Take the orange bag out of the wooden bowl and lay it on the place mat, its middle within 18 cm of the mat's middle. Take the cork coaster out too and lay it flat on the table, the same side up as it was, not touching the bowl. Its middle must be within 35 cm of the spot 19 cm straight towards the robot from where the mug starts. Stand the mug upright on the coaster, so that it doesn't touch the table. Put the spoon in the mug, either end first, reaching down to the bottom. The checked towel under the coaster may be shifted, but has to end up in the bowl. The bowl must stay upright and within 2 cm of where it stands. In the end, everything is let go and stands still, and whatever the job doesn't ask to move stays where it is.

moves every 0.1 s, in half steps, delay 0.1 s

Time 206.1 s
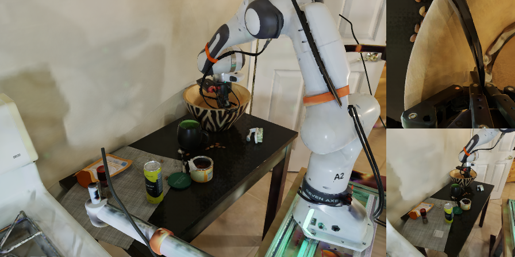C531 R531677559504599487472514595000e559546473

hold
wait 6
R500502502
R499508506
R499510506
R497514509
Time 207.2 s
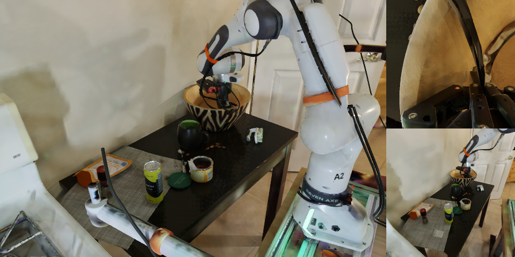C531 R531678560505599487472514595000e559547473

R496514511
R495512509
R493514509
R492514511
R493512509
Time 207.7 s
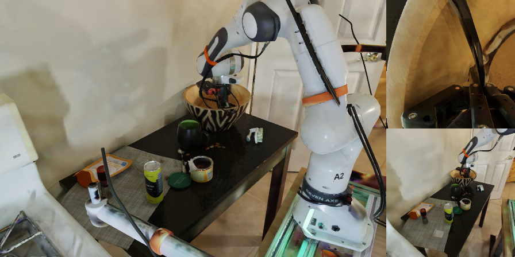C531 R532680561506599486472515595000e558549475

R492514511
R492514513
R492514513
R491518518
R489522522
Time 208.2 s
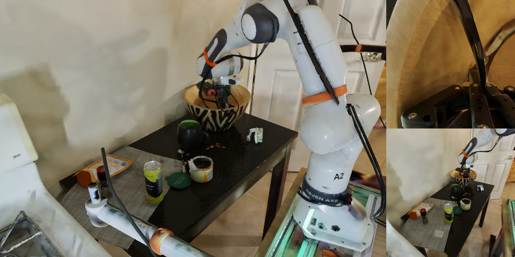C531 R531682561506599486472515595000e557550476

R500500500500500500500
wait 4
R499502504
R497502509
R496504513
R495504517
R493506519
R494506523
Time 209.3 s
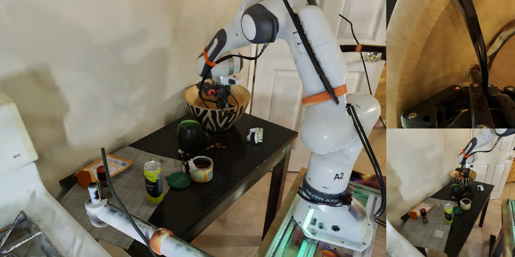C531 R531682561506599485472516595000e557550476

R494506523
R494506523
R494506523
R494506523
R494508523
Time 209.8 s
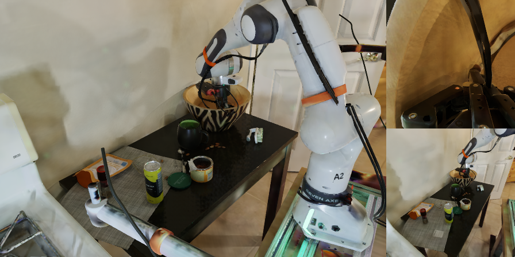C531 R531682561506598484472517594000e557551476

R494508523
R494506523
R494508523
R494504523
R494502523
R494500523
R496498523
R496498523
R496498523
R496498523
R496498523
R496498523
R496498523
R496498523
R496498523
R497498517
R498498511
R499500508
R501502506
R501508506
R501514506
R499520506
R499524506
R499524508
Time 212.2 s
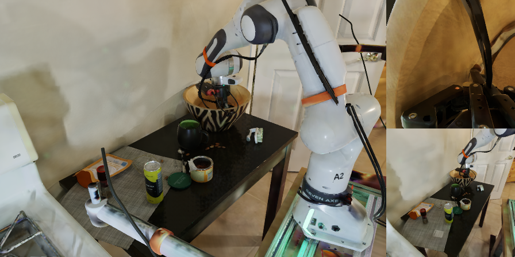C531 R531682561506598484472518594000e557551476

R499524508
R499522508
R497522509
R497522509
R497522509
R497522509
R497522509
R496522515
R495522519
R494522525
R491522530
R489524534
R490528538
R488530540
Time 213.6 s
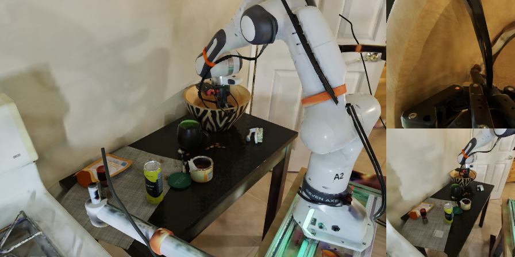C531 R531682561507598483472518594000e557551477

R489534542
R488534540
R490534536
R491534532
R491534530
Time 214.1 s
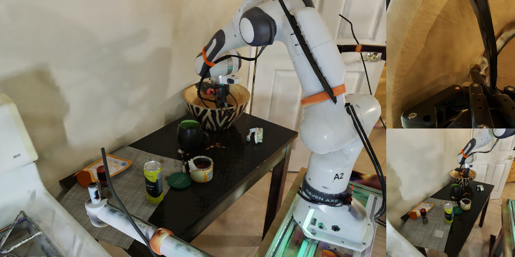C531 R531682563507598483472518594000e557552478

R491534530
R491534530
R490534528
R490534528
R490534528
R492530528
R492526526
R492522526
R492518526
R492516526
R492514524
R492514526
R491516530
R491518532
R489520534
R489520532
R491520532
R491520530
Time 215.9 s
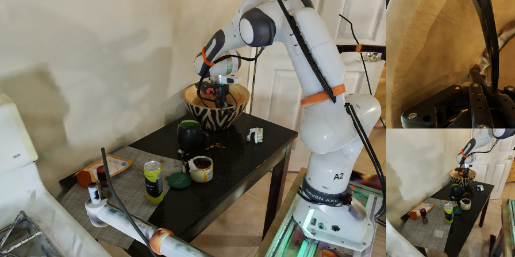C531 R530682564507598483472518594000e556553478

R490520528
R490520528
R490520528
R490520528
R490520528
R492522524
R493522519
R494522513
R495522509
R497524505
R498524500
R498524500
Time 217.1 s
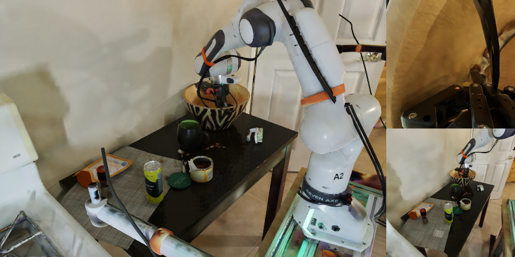C531 R531682564507598483472518594000e556553478

R496522503
R496520503
R496520503
R496520503
R496520503
R496520503
R496520503
R498516498500500502500
R501514492496500501500
R500512490
R502512486492500499500
R503510479490500500500
R504510477489500498500
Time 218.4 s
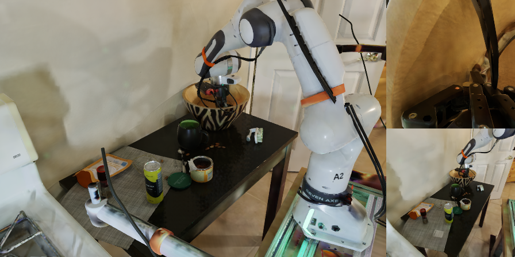C531 R531683564507598483472518594000e556553478

R506510473490500500500
R507510468492500499500
R507510468492500499500
R508510462492500499500
R509510458492500499500
R511510456492500499500
R511510456492500499500
R511510456492500499500
R509510458494500499500
R509510458494500499500
R509510458494500499500
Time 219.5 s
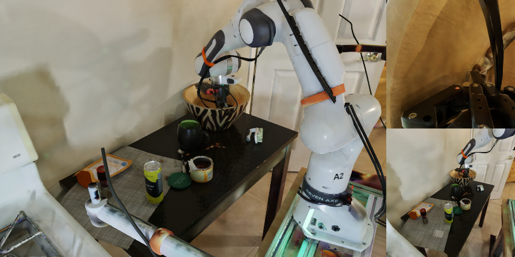C531 R531683562508598481472520594000e556553478

R510510460494500499500
R508510460494500499500
R508510460494500499500
R508510460494500499500
R508510460494500499500
R508510460494500499500
R511508454494500499500
R512508447494500499500
R509510458494500499500
R505514471
R501516484
R499518492
R498522500
R496524511
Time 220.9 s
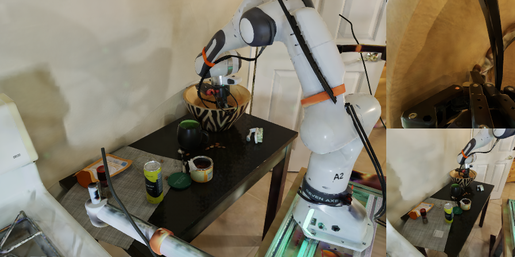C531 R531683561508598481472521594000e556553478

R496526511
R494528513
R496528503
R501524492
R500518490
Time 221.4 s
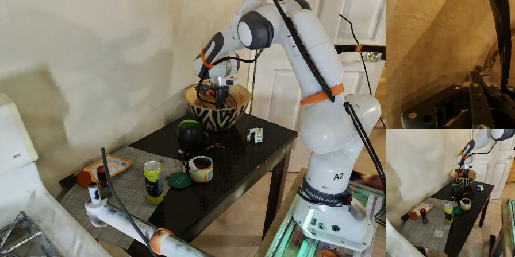C531 R531685562509597479472523593000e556555479

R499514492
R498514498
R495514507
R495514509
R495514507
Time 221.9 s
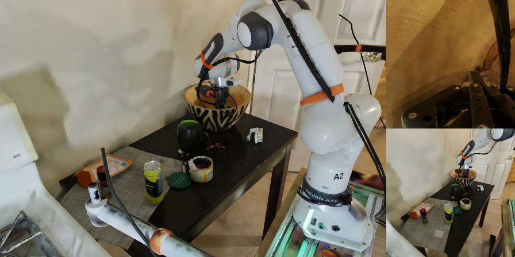C531 R531686562509597479472523593000e555556480

R496512503
R497512496
R499512492
R502514486
R502514486
R502514486
R502514486
R502514486
R502514486
R502514486
R502514486
R502514486
R502514486
R499502492
R498490498
R499478492
R500464486
R501450484
R501436482
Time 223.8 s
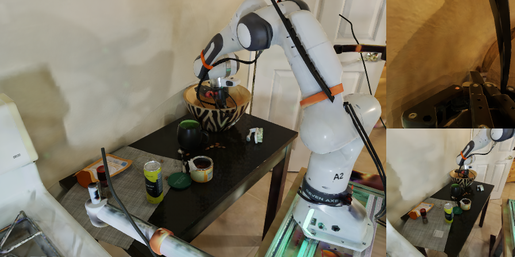C531 R531686562509597479472523593000e555556480

R502424486
R501418492
R500418498
R498420500
R498438500
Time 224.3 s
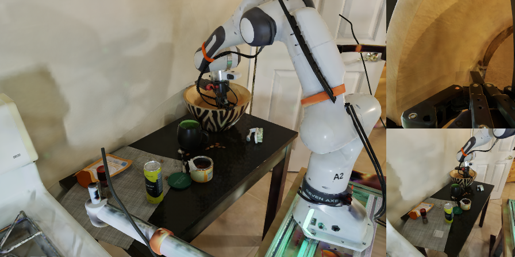C531 R531677562508597478472523593000e557552478

R498454498
R498466498
R498474498
R498474498
R498474498
R498476498
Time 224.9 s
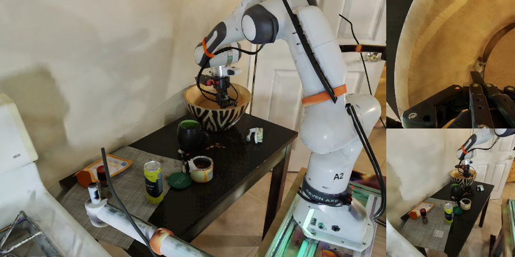C531 R531673562508597478472523593000e558550477

R496480499
R498488498
R500496498
R502504498
R502506498
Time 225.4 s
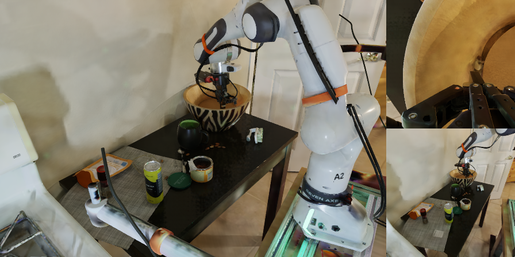C531 R531670562508597479472523593000e558549475

R502506498
R502506498
R500504500
hold
hold
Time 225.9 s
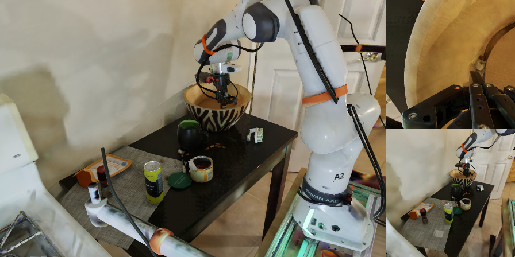C531 R531670562508597478472523593000e558549475

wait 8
R498502514505486505515
R500502524512472510515
R501502532514458514526
R505502532514452514516
R509500529515450516529
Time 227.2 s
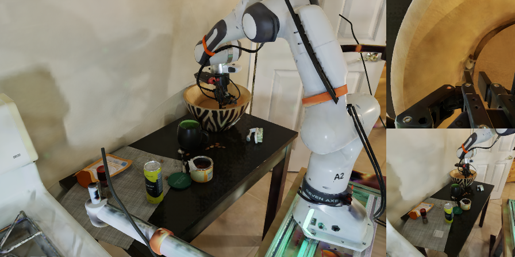C531 R530671566507599485461517590019e558549475

R508496527515448516522
R508494527517448516528
R508492525517446516518
R506492513510460511511
R506492511510462511517
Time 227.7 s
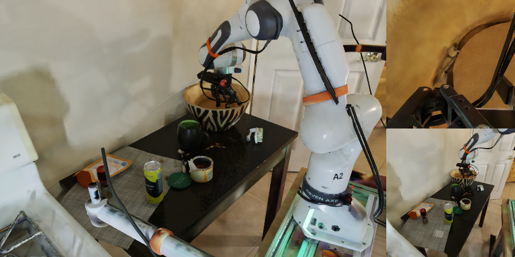C531 R531672573501600496435503576058e561548476

R504492512510466511515
R502492512510464511511
R504494512508466511517
R504494512508468511514
R502494512508468513515
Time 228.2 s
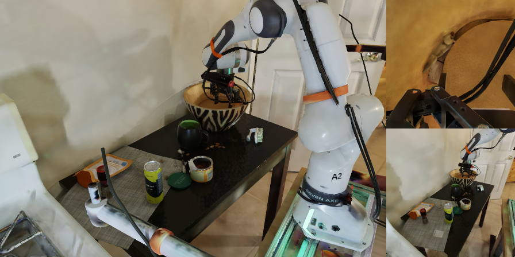C531 R532672577497600502422496562077e563547476

R499494508508472511507
R498494502506480509500
R497494496501488508500
R497494492501492506500
R496494490499494506500
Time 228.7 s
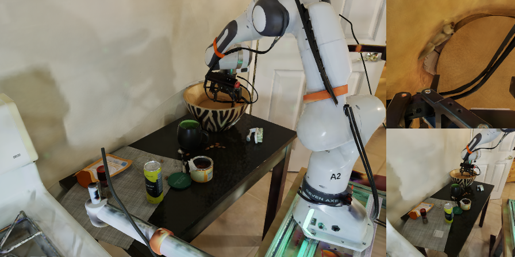C531 R533672580493600506415491552088e565547477

R496494490499496504500
R497494492499496504500
R499494494
R501496496
R501498496
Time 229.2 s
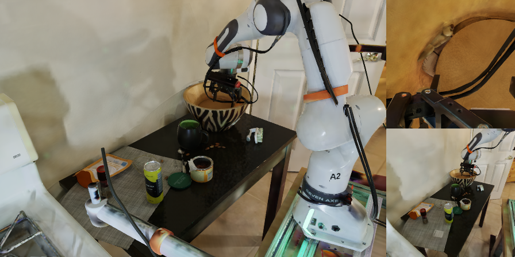C531 R532671579491599505414490551088e566546477

hold
hold
hold
hold
hold
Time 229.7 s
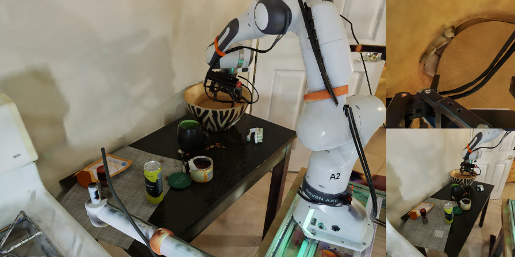C531 R532671578491599505414490550088e567546477

hold
R490504500500484500490
R481504497500468502490
R473506494500456502483
R470508493500450502490
R471508495500446502483
R473508496500444500490
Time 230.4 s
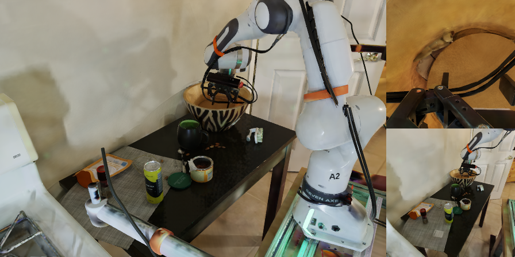C531 R528671576489599503406488531066e567546477

R473510498498444500483
R473512498498444498491
R476512500498444498483
R476516500497444496490
R476518502497442496483
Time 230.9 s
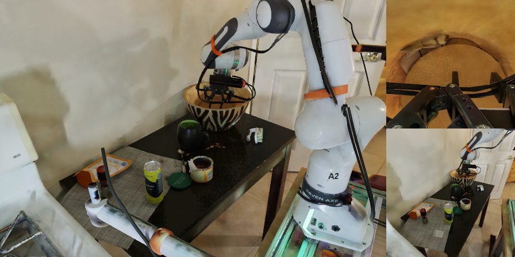C531 R522671574485599501401485497041e568546478

R476518502497442494490
R476518504495442495483
R476518504495442495490
R476520504497442496483
R474524504497444496490
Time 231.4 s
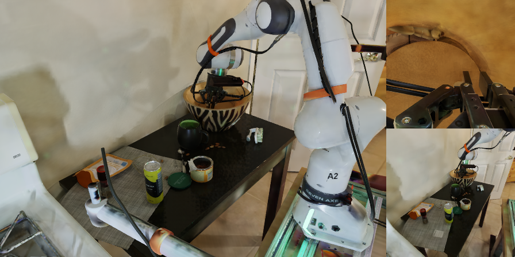C531 R516672571485599496408485463017e568548479

R478530504497446496484
R482534503497452494492
R491532508497464494495
R498532511497478494500
R502532512497488494500
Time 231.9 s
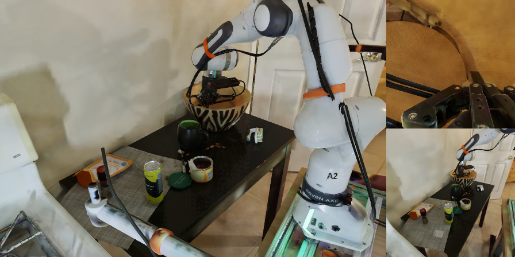C531 R511675570486599493423485438000e567551482

R504532512497494494500
R504532512497496494500
R504532512497496494500
R502532512497498494500
R502526514499498494500
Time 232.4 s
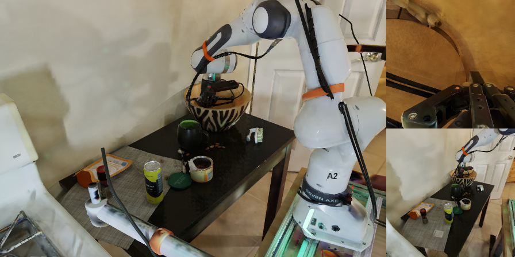C531 R510679569487599491425484436000e566553483

R502522514
R503518516
R503514516
R505514517
R505514515
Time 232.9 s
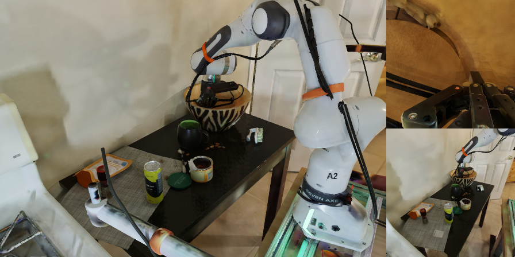C531 R510680569487599491425484436000e566554484

R504514513
R504512510
R503506506
hold
R502496498
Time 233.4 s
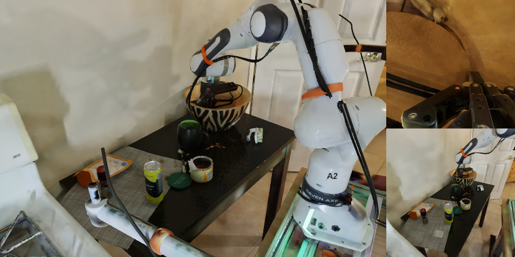C531 R510682571489599491425486435000e565556485

R503494495
R503496495
R503496495
R503496495
R503496495
R501496496
R501496496
R501496496
R501496496
R501496496
R501498496
R503498495
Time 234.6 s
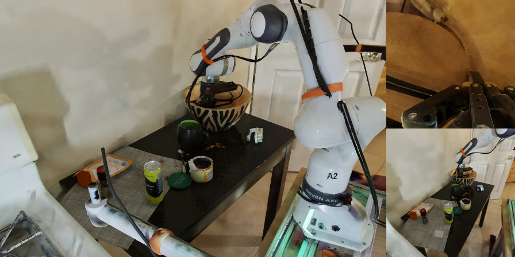C531 R510682571489599491425486436000e565556485

R503500495
hold
hold
hold
hold
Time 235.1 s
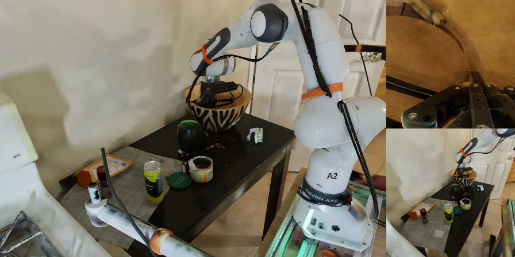C531 R511682570490599490425486436000e565556485

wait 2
R498506502
R499512504
R499512504
R499518506
R499522508
R497522509
R498526511
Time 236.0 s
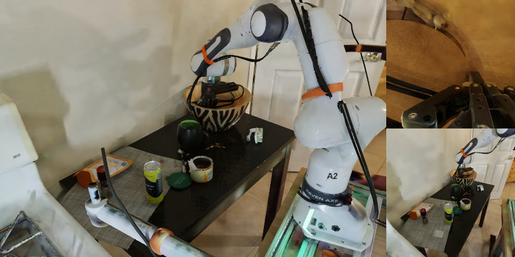C531 R512682570490599490425486436000e565556485

R496530515
R496528515
R497530519
R500534522
R500534522
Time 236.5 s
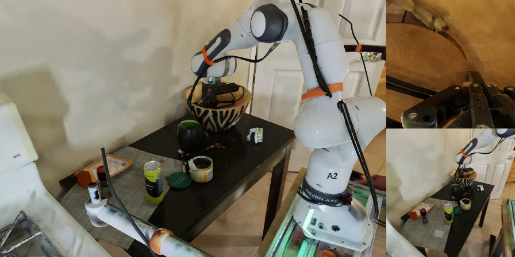C531 R513683569490599489424486436000e565556485

R502538524504498501500
R504540526
R502538526
R498532527
R496526525506496501500
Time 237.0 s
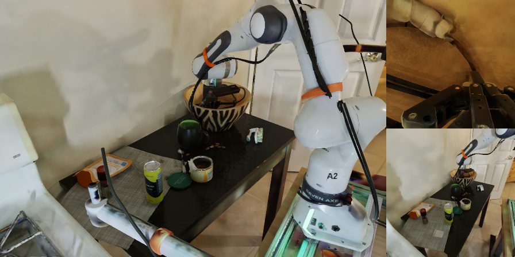C531 R514686570491599489424486437000e565557486

R496524525504496501500
R496524525504496501500
R496524525504496501500
R496524523
R497520519
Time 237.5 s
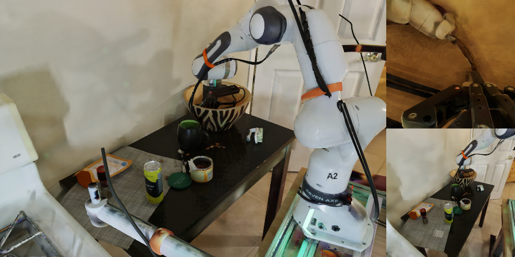C531 R514686571491599490424487436000e565558486

R500500500500500500500
R500500500
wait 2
R504502501
R509504505502500498500
R511506508
R516506512
R518508513504500497500
R521510515
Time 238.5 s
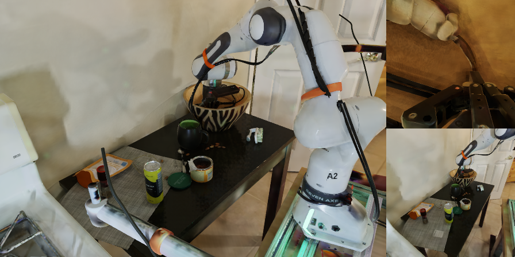C531 R514687572491599491425487435000e565558487

R523512517503500495500
R525514516503500495500
R521514515
R518514511
R516512510
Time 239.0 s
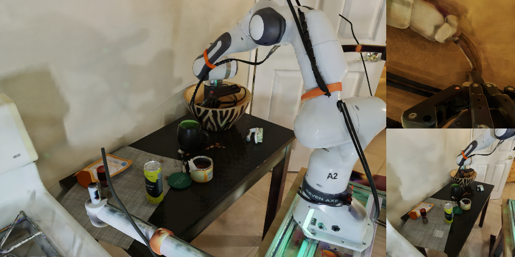C531 R516687573492599492425489435000e565558487

R513512508
R513512508
R513512506
R513512506
R513512506
R511516504
R508520501
R509522505
R511522506
R516522510
R519522515
R523522518
R526522520
R525524518
R522524513
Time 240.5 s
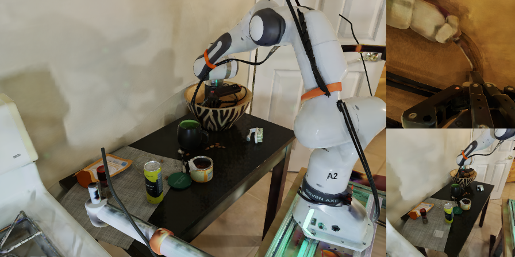C531 R517687575492599493424490435000e565559487

R520522509
R517522507
R517522507
R517522505
R517522505
R517522505
R512514500
R507506495
R505494491
R500484490
R495476483
R490468477
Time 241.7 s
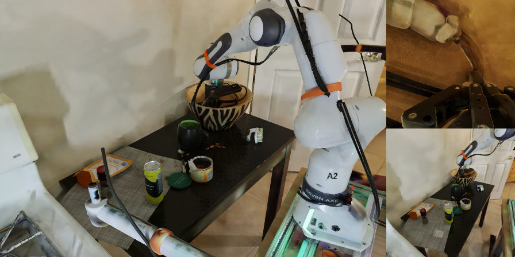C531 R517687575493599493425490435000e565559487

R492468477
R494470477
R498474478
R502476477
R502476477
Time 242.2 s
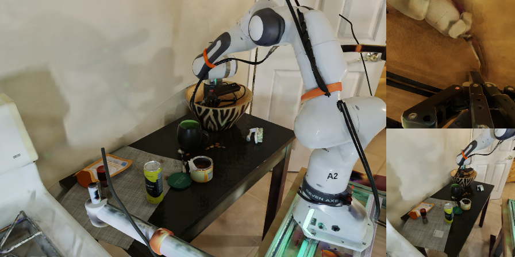C531 R515685575493600494425490434000e565558487

R503478479
R503482481
R504490485
R505498491
R504502497
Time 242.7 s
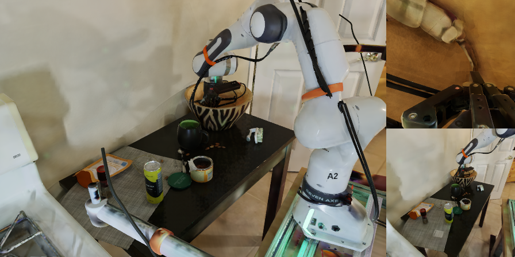C531 R516682573493600493425490435000e565556485

R500506502
R498504502
R497504505
R497504505
R497504505
R497504505
R497502505
R497502505
R497502505
R497502505
R497502505
R497502505
R497504505
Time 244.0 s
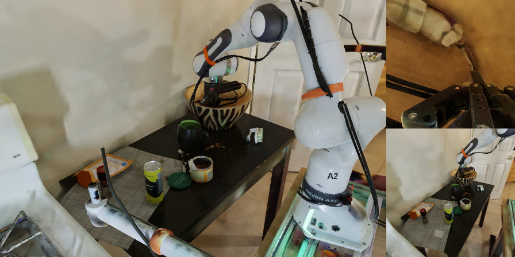C531 R516682572493600493424490435000e565555485

R496502503
hold
hold
hold
hold
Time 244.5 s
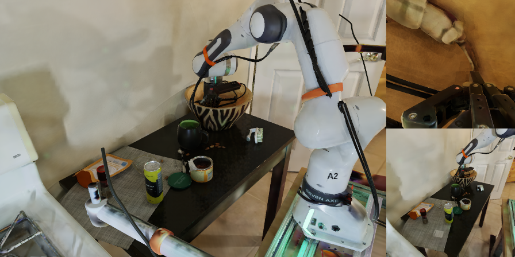C531 R516683573493600493424490435000e565556485

hold
R504498489496486503500
R507496481493472505500
R508492476491458510500
R510488472490452512500
R512486472488450514500
R512484472488450514500
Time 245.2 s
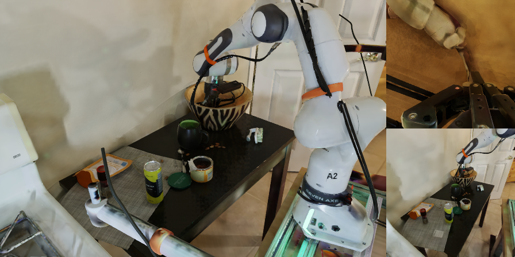C531 R517683569493599487437486424000e566556486

R509482470488450514500
R507482470488450514500
R501484471492462511500
R498488474495476509500
R496490474499486506500
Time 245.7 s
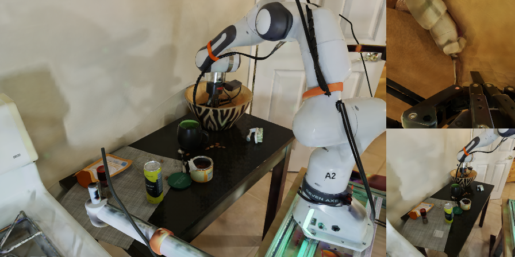C531 R518681565492597478460477411000e570556487

R495492470499492504500
R498492474501494504500
R502490473501494504500
R501490469501494504500
R501490467501494504500
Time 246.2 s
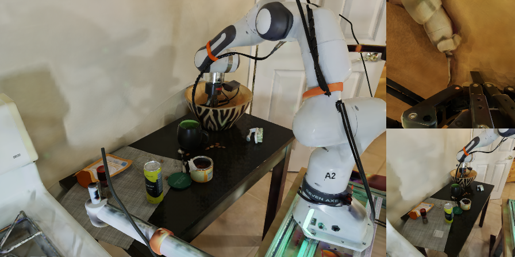C531 R517682563492597477462476411000e570555487

R498490464501494504500
R496490460
R496492460
R496494464
R497494470
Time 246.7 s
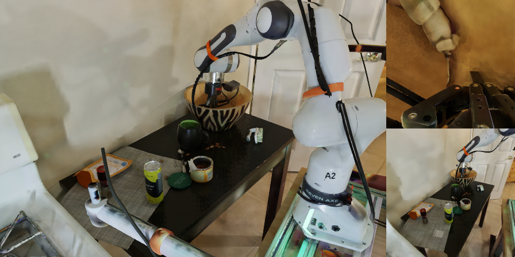C531 R516681561492597476463475410000e570554486

R498496474
R498496476
R500498476
R503498479
R503502483
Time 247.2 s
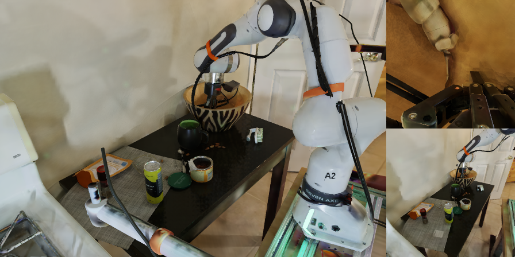C531 R516680559492597478465476410000e570553485

R504504489
R503504495
R500506500
R498504502
R498504502
